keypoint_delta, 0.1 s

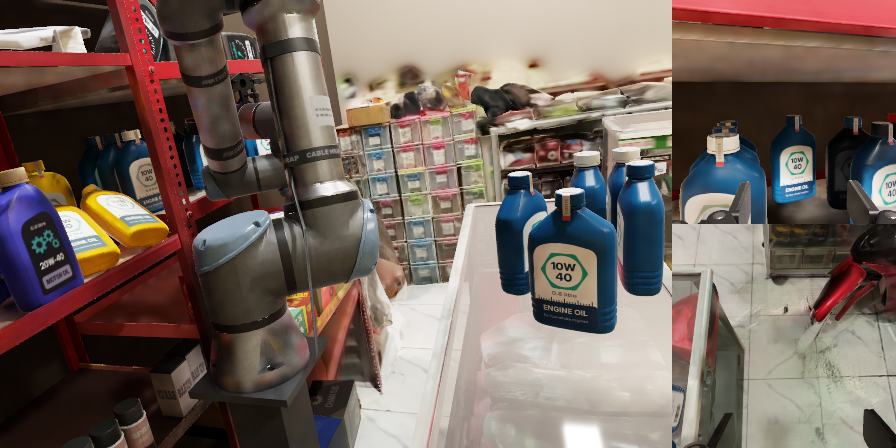R 741 -16 724, 17 89 43, 94 -2 -34, 87. L -328 34 1128, -80 -4 59, 60 1 80, 68. Camera 391, -5 28 96, 99 16 0

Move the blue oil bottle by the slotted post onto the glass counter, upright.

R500500500496500502504500498 L424502555427501424492501403
